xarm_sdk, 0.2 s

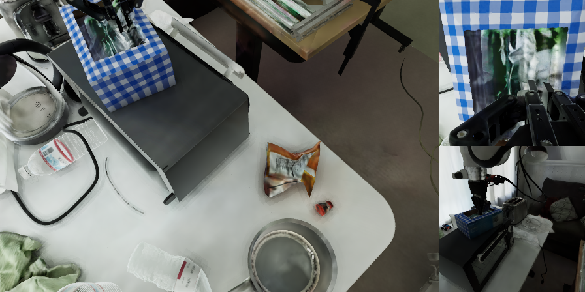R 572 234 276, 0 0 -100, -98 19 0, 11. Camera 685 651 610, -26 -36 -89, -79 62 -2
arm.set_servo_cartesian([572.1, 234.2, 275.7, -179.9, 0.3, -100.7])
arm.set_gripper_position(108)

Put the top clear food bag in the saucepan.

arm.set_servo_cartesian([572.6, 232.7, 281.4, -179.9, 0.3, -100.7])
arm.set_gripper_position(2)
